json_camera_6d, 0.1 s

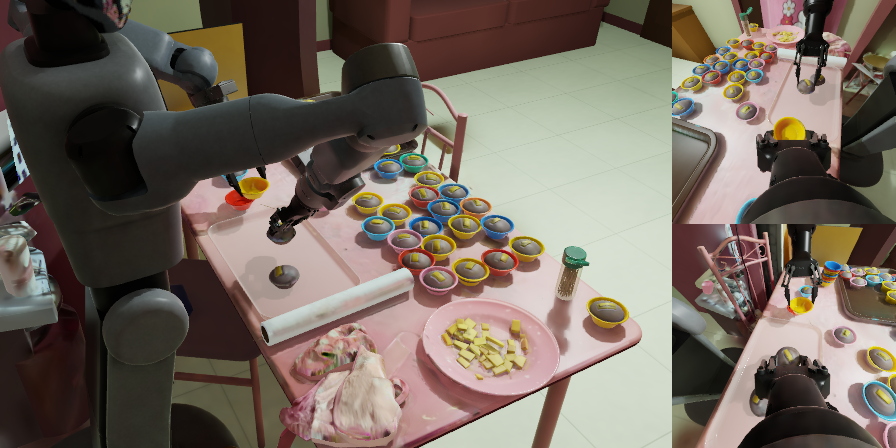R -117 11 1384, -39 39 83, 76 -38 54, 50. L -194 -86 1508, 42 90 15, -69 42 -59, 73. Camera 869, 1 -82 -57
{"right": {"position": [-0.117, 0.011, 1.384], "rotation": [-0.524, -0.839, 0.147, 0.755, -0.378, 0.536], "gripper": 0.050}, "left": {"position": [-0.194, -0.086, 1.508], "rotation": [0.593, -0.144, -0.792, -0.689, 0.420, -0.591], "gripper": 0.073}}

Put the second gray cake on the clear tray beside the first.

{"right": {"position": [-0.118, 0.024, 1.390], "rotation": [-0.523, -0.840, 0.147, 0.755, -0.376, 0.538], "gripper": 0.047}, "left": {"position": [-0.205, -0.090, 1.519], "rotation": [0.600, -0.156, -0.785, -0.679, 0.420, -0.602], "gripper": 0.071}}
